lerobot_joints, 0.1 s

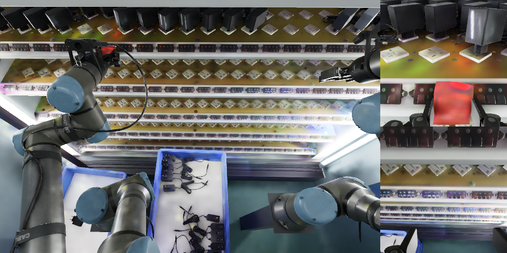R joints -73 -54 -110 -78 84 14, 375 -440 424, 49 2 -87, 2 -100 -1, 88. L joints -67 -55 -131 -19 69 10, 469 335 459, 93 -1 -37, -1 -100 0, 46. Camera -98 39 956, 48 1 -88, 0 -100 -1
{"right_j1.pos": -72.7, "right_j2.pos": -54.3, "right_j3.pos": -110.4, "right_j4.pos": -78.0, "right_j5.pos": 83.9, "right_j6.pos": 14.4, "right_grip.pos": 100, "left_j1.pos": -66.8, "left_j2.pos": -54.7, "left_j3.pos": -131.3, "left_j4.pos": -19.1, "left_j5.pos": 69.5, "left_j6.pos": 9.6, "left_grip.pos": 53}

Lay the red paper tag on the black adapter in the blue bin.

{"right_j1.pos": -72.7, "right_j2.pos": -54.3, "right_j3.pos": -110.4, "right_j4.pos": -78.0, "right_j5.pos": 83.9, "right_j6.pos": 14.4, "right_grip.pos": 100, "left_j1.pos": -66.5, "left_j2.pos": -54.3, "left_j3.pos": -131.5, "left_j4.pos": -19.5, "left_j5.pos": 69.2, "left_j6.pos": 9.7, "left_grip.pos": 7}
